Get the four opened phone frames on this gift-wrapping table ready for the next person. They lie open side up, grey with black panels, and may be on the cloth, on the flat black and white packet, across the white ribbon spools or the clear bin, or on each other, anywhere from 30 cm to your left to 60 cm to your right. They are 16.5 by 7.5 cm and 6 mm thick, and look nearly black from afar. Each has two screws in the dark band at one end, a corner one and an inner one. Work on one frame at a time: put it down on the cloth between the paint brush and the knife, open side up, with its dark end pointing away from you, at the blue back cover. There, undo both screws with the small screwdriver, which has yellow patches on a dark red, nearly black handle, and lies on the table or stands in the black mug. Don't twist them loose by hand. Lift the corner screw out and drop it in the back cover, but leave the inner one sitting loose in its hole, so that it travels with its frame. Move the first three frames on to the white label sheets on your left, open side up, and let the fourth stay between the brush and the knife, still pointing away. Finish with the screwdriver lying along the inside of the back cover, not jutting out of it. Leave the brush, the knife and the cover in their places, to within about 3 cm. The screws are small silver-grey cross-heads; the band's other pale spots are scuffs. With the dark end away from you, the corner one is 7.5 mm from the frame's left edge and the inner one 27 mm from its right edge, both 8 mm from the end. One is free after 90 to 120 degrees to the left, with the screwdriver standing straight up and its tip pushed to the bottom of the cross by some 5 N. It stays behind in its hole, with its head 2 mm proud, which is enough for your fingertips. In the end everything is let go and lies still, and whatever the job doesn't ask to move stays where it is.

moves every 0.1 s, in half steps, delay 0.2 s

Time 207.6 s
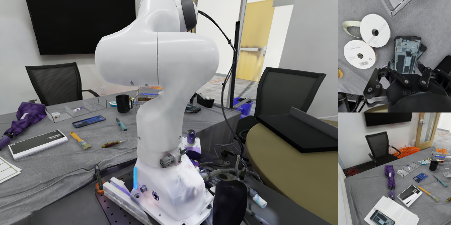C522 R532604526501600499565500576088e499484426

R500506504
R498504502
hold
R496498500
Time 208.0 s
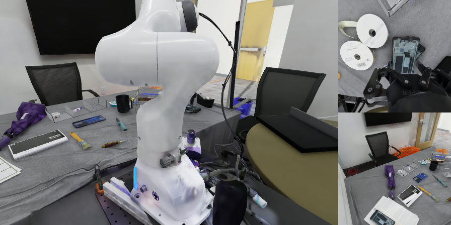C522 R533606527501600499565500576088e499485426

hold
hold
hold
R498498498500498500468
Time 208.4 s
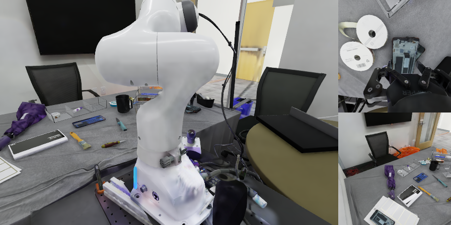C522 R533606527500600500566500575088e499486426

R500498498500498500468
R500498498500498500470
R500498498500498500481
R500498498500498500481
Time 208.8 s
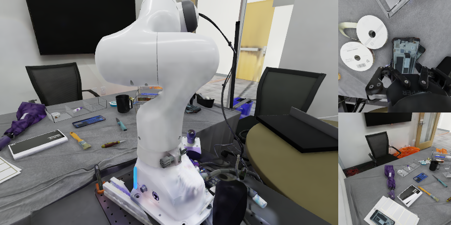C522 R533606527500600500566500575076e499486426

R500498498500498500481
hold
hold
hold
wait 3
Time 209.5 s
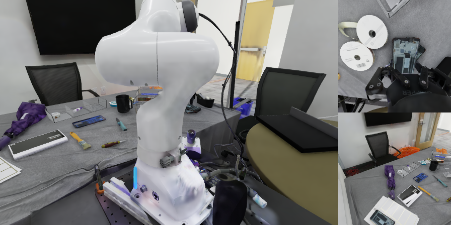C522 R533606527500600500565500576076e499486426

hold
hold
hold
hold
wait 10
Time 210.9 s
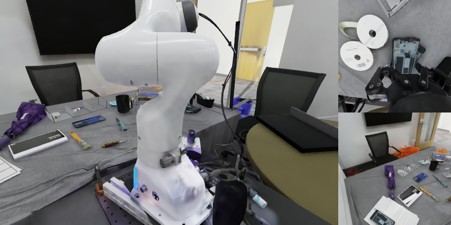C522 R533606527500600500565500576076e499485426

hold
R498484500
R498470500
R498430498
R498396496
R493382488496496500490
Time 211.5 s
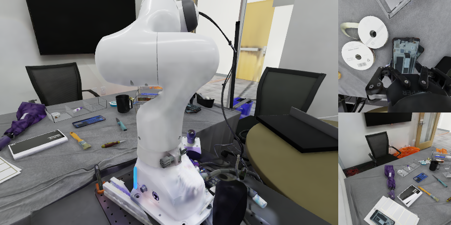C522 R533603528500600501565499576076e499483425

R485378479494492500490
R458412456494472500490
R435446435492454498490
R396480405492426496490
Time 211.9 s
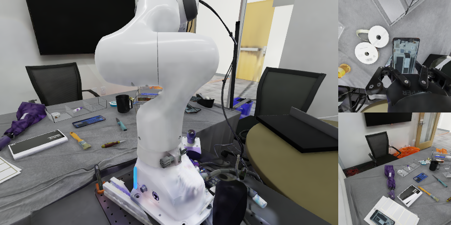C522 R531586529499600503562498578076e497474421

R367496390494408496490
R349500381498394496490
R344496375498388496490
R348488373500386496490
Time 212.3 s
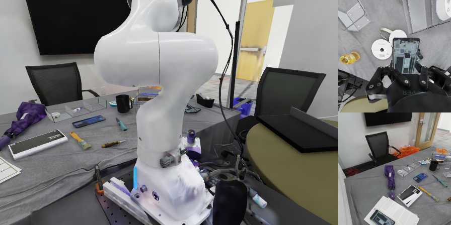C522 R513584517499600500526500597076e492462414

R354484375500384496490
R357482377502384496490
R361482382502384498490
R363484388504384498490
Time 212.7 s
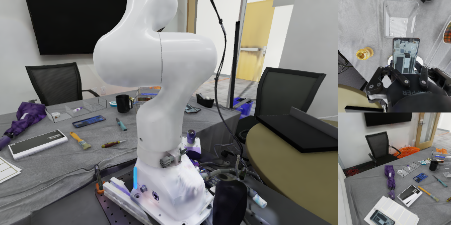C522 R487585499499600499467501595076e487451404

R365484394504386498490e473454433
R365484398504386496490e473460437
R362484402506384496490
R358486405506384496490
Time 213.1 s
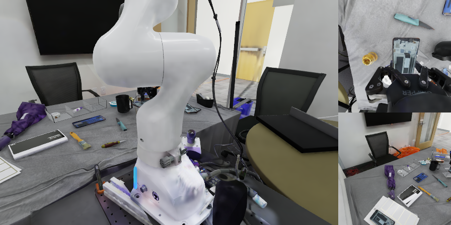C522 R464585481498600498420500560076e483444394

R360486407506386498490
R362500414506388498490
R364516420506390498490
R373546430506398498490
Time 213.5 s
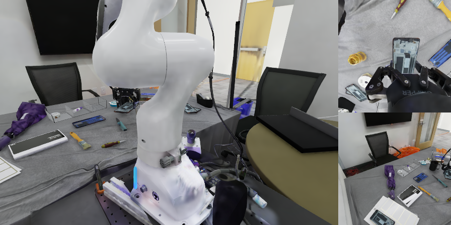C522 R440585463499600498400499505076e478440388

R381574440504406500490
R400590459504422500490
R411600476502434500490
R440596499502458500490
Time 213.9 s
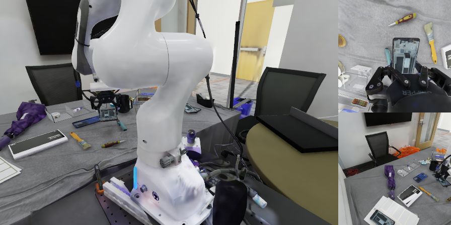C522 R422591447500600499410499456076e473442387

R457586520502476500490
R472566537504488500490
R480548545504494500490
R482534547
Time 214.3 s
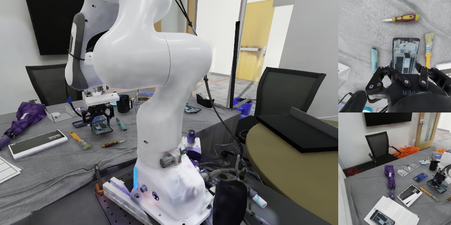C522 R416603441500600498420499441076e468447393

R482526545
R482522543
R482520541
R484518539
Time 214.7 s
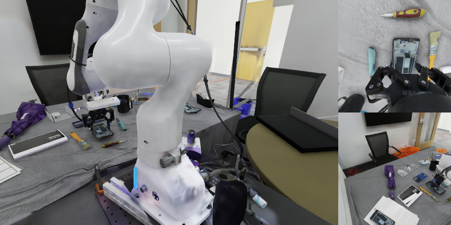C522 R416607442500600498420499440076e466450396

R484516539
R484514539
R484512539
R484512539
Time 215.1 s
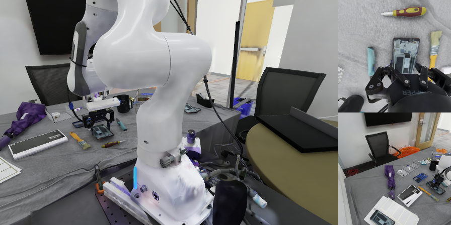C522 R416607442500600498420499440076e465451396

R484512535
R487508527
R489504518
R494500506
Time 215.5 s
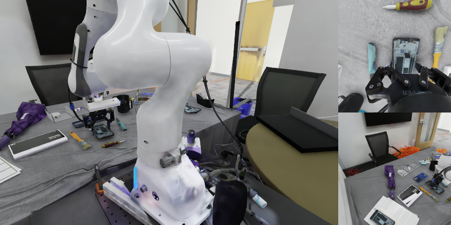C522 R415609446500600499421500438076e465452398

hold
R502498496
R504498494
R504498496e494496492
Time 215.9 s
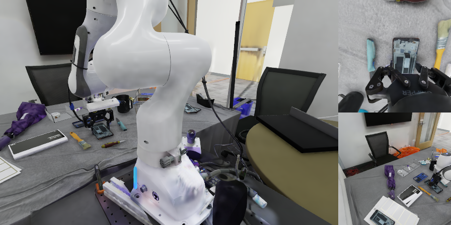C522 R413609448500600500421500439076e464454399

R504498496
R504498496
R504496496
R504496494
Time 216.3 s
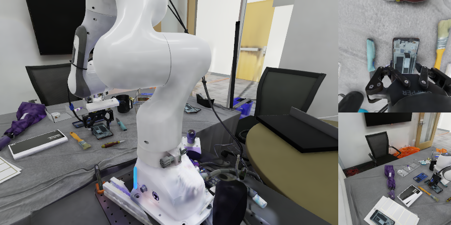C522 R413609448500600501421501439076e463454398

R504496494
R504496494498502500514
R504496494498500500513
R504482494500498500513
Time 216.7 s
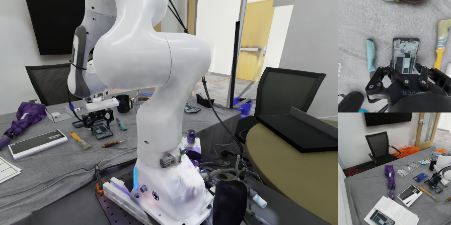C522 R414609448500600500420500440076e463454398

R504468496500496500506
R509448488494488496500
R513432481490480492500
R520430461481458481500
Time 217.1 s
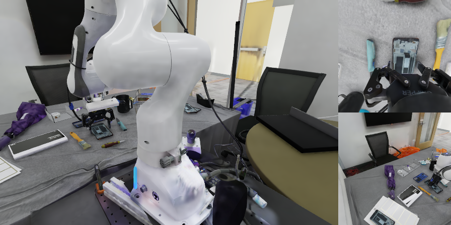C522 R414608448501600500420500439088e464452397

R528436447471442473500
R537444436466422460500
R539450434466410452500
R541462436473400443500
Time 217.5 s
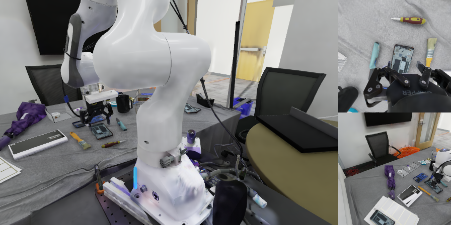C522 R418600439515598488438501422088e465448392

R541472438479396439500
R537484438489394433460
R535494442497394432460
R531502445505398432460
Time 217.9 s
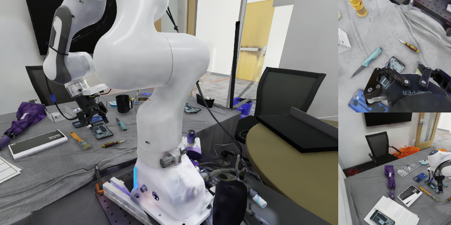C522 R426594426550586492484500401086e460448388

R530506447511400436460
R528508455517410445470
R524506463520420453480
R515510477522438467490
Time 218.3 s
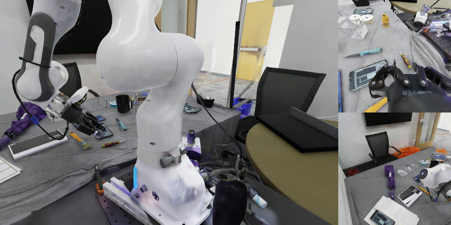C522 R432593415572564526535498406047e449451381

R509516486521450477500
R500524498517468489500
R496530506512480497500
R491524512508490502500
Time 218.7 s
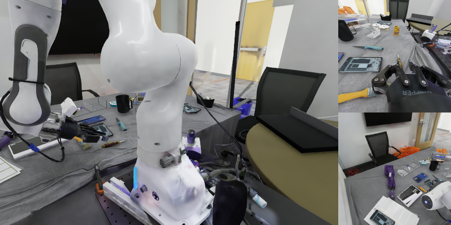C522 R436595410571548551559497420036e442455376

R489518516506494504500
R485510515506496504500
R483508515506496506500
R483508513506496506500
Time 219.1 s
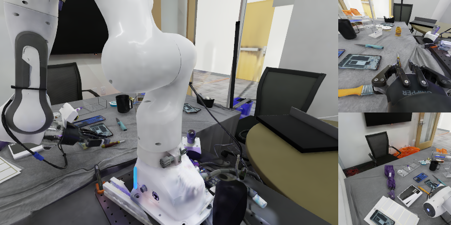C522 R436597410571546553562497421036e440456375

R483508513506498506500
R486508509504498504500
R490510506
R494510502
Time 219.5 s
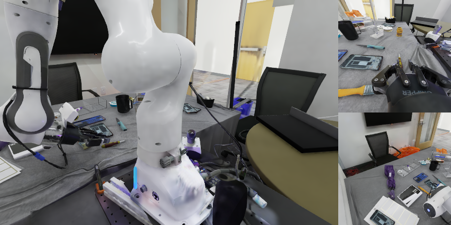C522 R435596411569546555563499422036e439457376

R498508500
R498504498
hold
hold
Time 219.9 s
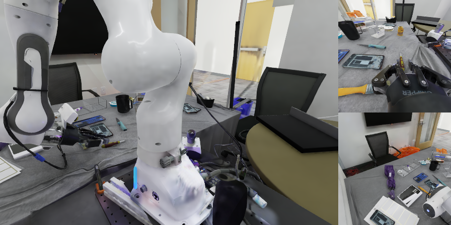C522 R434598411569547556563500422036e439458376

hold
hold
hold
R502496500
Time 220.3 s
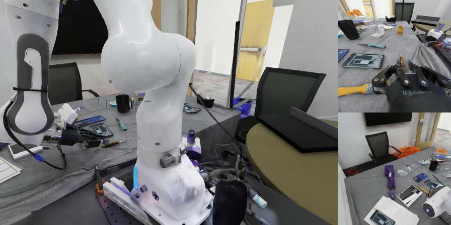C522 R434598411569547555563500422036e439458377

R502496500
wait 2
R506510504
R510524508
R514534511
R515540513
R514538511
R508534508
R500528506
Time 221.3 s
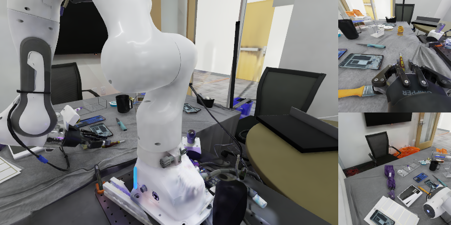C522 R437600413569545556563499422036e438460378

R498524506
R496522504498500506500
R496520504498500506500
R498520504
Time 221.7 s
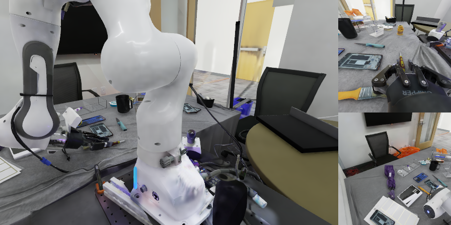C522 R437602413570545556563499422036e437461379

R500520504
R500520504
R502518504
R502512502
